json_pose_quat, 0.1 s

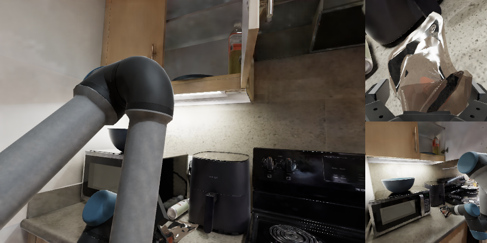R 517 19 56, 82 -21 -54, -51 -70 -50, 84. Camera -30 -256 376, 91 40 9, 40 -92 4
{"arm": {"position": [0.517, 0.019, 0.056], "rotation": [0.094, -0.792, 0.378, -0.471], "gripper": 0.084}}

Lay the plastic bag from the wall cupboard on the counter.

{"arm": {"position": [0.489, 0.026, 0.079], "gripper": 0.085}}
